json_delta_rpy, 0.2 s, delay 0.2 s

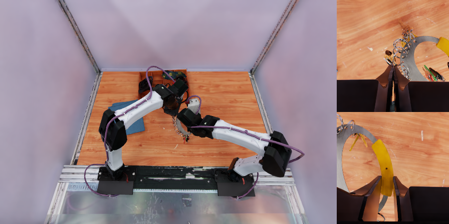R 238 -92 136, 70 3 -72, 15 -98 10, 18. L 284 6 154, 32 -20 -92, -37 -93 8, 2. Camera -167 19 944, 51 2 -86, 1 -100 -1

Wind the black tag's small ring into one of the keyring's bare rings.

{"right": {"position": {"x": 0.1, "y": 0.2, "z": -0.6}, "grip": 0.00}, "left": {"position": {"x": -0.5, "y": -0.2, "z": 0.2}, "grip": 0.00}}
